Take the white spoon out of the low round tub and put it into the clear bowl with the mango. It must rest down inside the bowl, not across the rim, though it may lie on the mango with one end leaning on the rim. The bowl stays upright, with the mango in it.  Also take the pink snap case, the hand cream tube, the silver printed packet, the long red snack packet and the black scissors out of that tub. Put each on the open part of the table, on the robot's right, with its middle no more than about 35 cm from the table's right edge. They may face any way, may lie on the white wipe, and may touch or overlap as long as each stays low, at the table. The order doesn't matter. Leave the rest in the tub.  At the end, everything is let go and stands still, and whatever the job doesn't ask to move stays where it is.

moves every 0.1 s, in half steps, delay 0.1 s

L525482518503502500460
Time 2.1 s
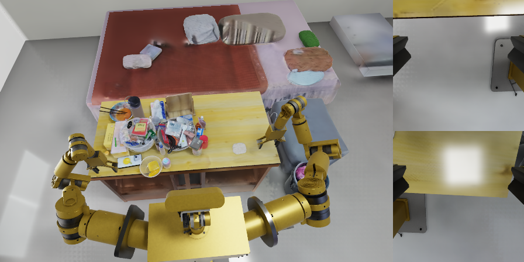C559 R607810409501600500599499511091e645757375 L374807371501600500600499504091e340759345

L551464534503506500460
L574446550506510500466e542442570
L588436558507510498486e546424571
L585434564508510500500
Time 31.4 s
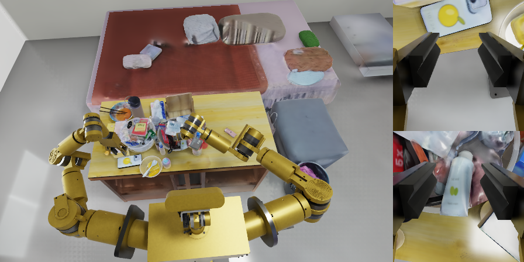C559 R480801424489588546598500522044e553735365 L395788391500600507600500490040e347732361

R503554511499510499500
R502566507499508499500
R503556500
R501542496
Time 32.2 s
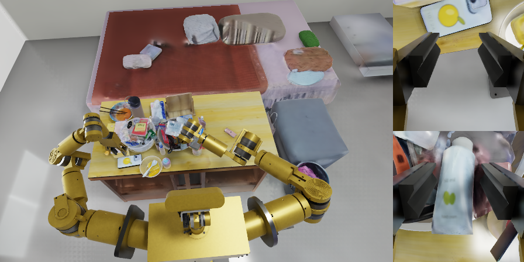C559 R480815427493588547599500515044e551738361 L395788391500600507600500490040e347732361

R500504500500500500494
R499508499500500500494
R499506499500500500489
R499504499499500499489
R500504497499502499489
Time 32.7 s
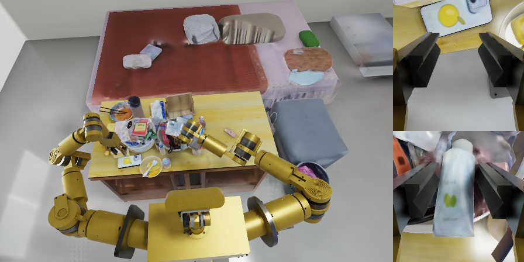C559 R479815428493588548599500515036e551738361 L395788391500600507600500490040e347732361

R500502497499502501489
R501502499499500501494
R501502499500500500494
R501502499500500500494
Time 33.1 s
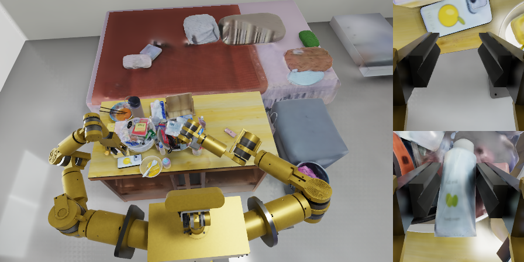C559 R479815427492588547599501515035e550737361 L395788391500600507600500490040e347732361

R501502499500500500504
hold
hold
hold
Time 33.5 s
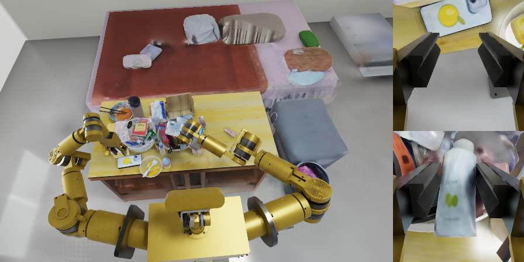C559 R479815427492588548599501515035e551737361 L395788391500600507600500490040e347732361

R501492499
R501480499
R501454501
R501434501
R504418501
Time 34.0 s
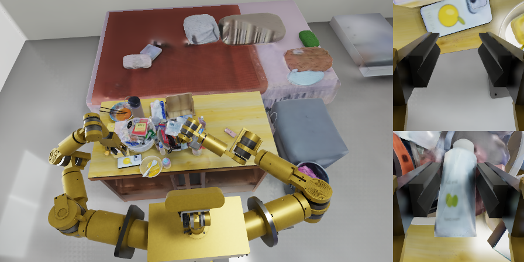C559 R480808426494588546599500514035e551734362 L395788391500600507600500490040e347732361

R510412501
R509426505
R507440504
R504468501
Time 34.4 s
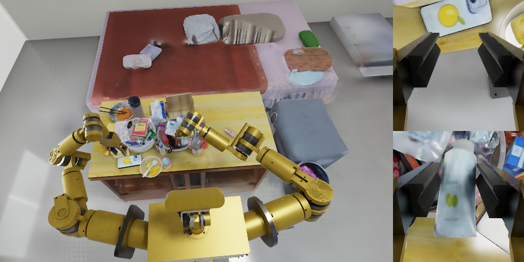C559 R483793425494588546599500514035e551729364 L395788391500600507600500490040e347732361

R500488503e502486504
Re503488503
R502496504
hold
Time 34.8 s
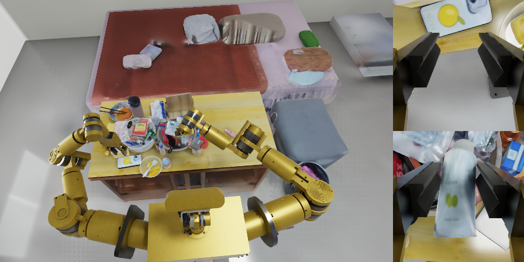C559 R483792425493588547599500515035e552727365 L395788391500600507600500490040e347732361

hold
hold
R531500505
R560500510
R596504524503500500500
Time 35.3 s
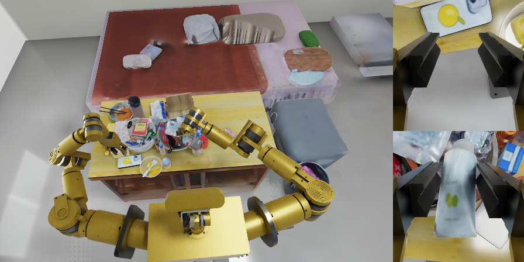C559 R488791426493588547599500515035e559730370 L395788391500600507600500490040e347732361

R617502528503498500500
R628504533
R630502534503500500500
R628502533504498501500
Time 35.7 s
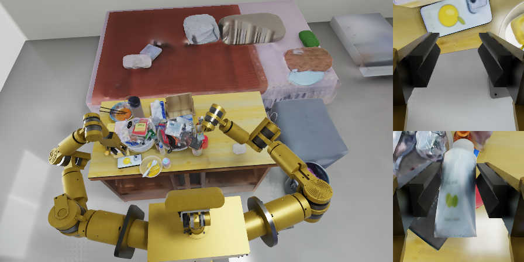C559 R512790431491587548599501517035e579739380 L395788391500600507600500490040e347732361

R630500532
R631502530503500500500
R631500530
R632504529504500498500
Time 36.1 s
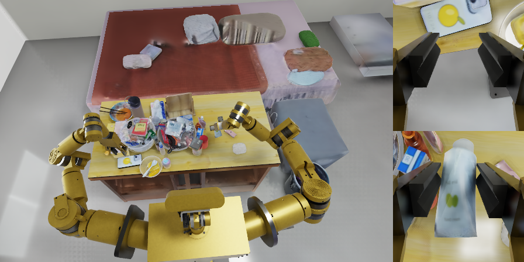C559 R538790436489586549598501519035e604745386 L395788391500600507600500490040e347732361

R632506529
R634516527
R631522527503502500500
R625542525
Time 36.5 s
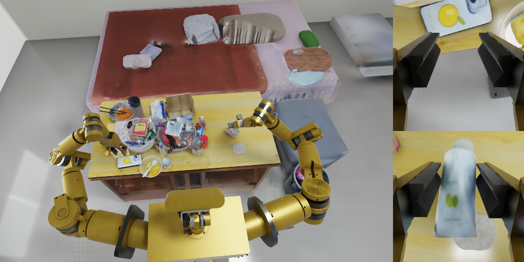C559 R563793441488585551598501520035e630747383 L395788391500600507600500490040e347732361

R622560522501500499500
R590590513
R562616507
R532620495
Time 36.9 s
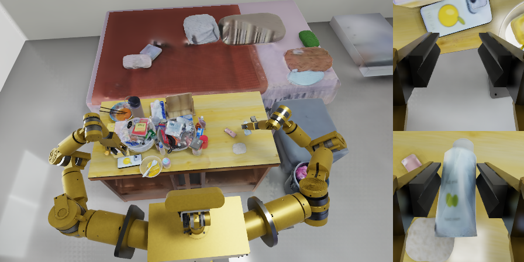C559 R579809445487584553598501522035e650752374 L395788391500600507600500490040e347732361

R515616490
R504590490
R503568491
R500536494
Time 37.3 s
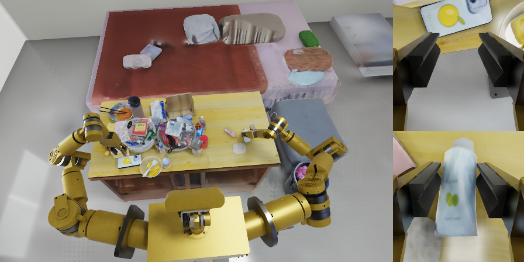C559 R582827445488584552598500521035e653759368 L395788391500600507600500490040e347732361

R501512496
hold
hold
hold
R499500499500500500515
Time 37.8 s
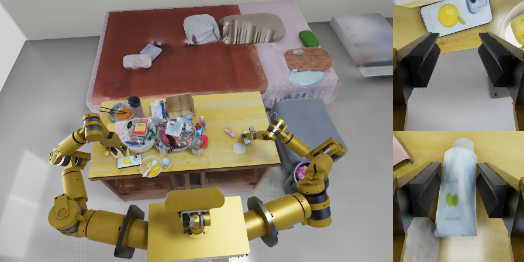C559 R582829444489585552598500521035e653760367 L395788391500600507600500490040e347732361

R499500499500500500515
R500502500500500500511
hold
hold
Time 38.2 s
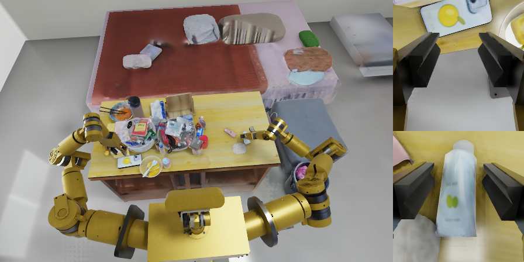C559 R582829444489585552598500521048e653760367 L395788391500600507600500490040e347732361

hold
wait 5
R500462497500496500540
R501424496499492499540
R503388503500490500528
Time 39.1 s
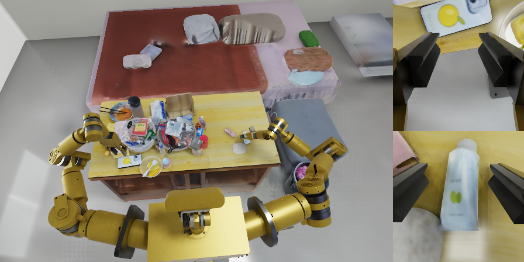C559 R582825443488586550597500523069e653758368 L395788391500600507600500490040e347732361

R501370501500488500509
R486366498500486500500
R469368495500484500500
R433392489500484500500
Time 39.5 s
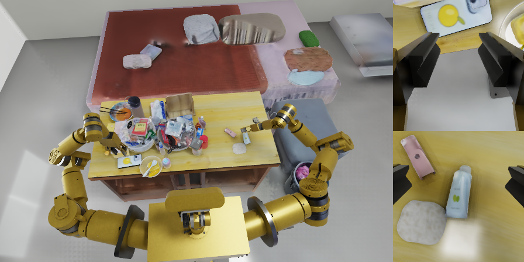C559 R580797440483587546594499535087e650746376 L395788391500600507600500490040e347732361

R400412483501484501500
R375442473500482500500
R367466469500484500500
R363484464499484501500
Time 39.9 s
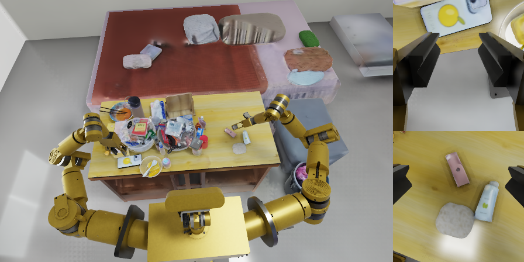C559 R557785435479588544590499545087e632740385 L395788391500600507600500490040e347732361

R365494466497486500500
R365498463497486500500
R364498460499486499500
R367498463499486499500
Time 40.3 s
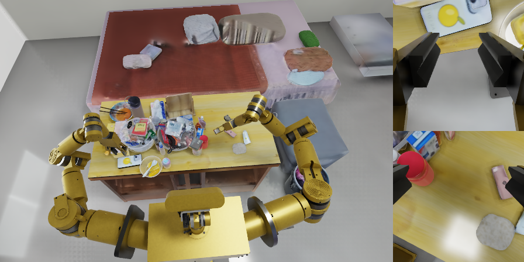C559 R531785428476589540585499552087e608739388 L395788391500600507600500490040e347732361

R366498461497486500500
R369500461497488500500
R369500459499486499500
R370500457497486497500
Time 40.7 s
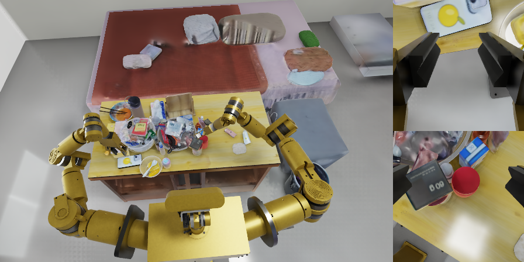C559 R504785421474589536581500559087e586736384 L395788391500600507600500490040e347732361

R369498459496486499500
R369498459497488500500
R370498457499488499500
R380516458499488499500
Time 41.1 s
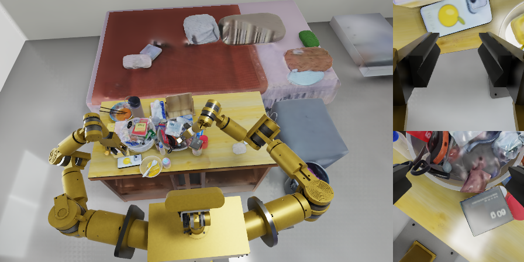C559 R477786415472590533575500566087e566730375 L395788391500600507600500490040e347732361

R390532459497488500500
R438556472499492499500
R483570484
R498546496
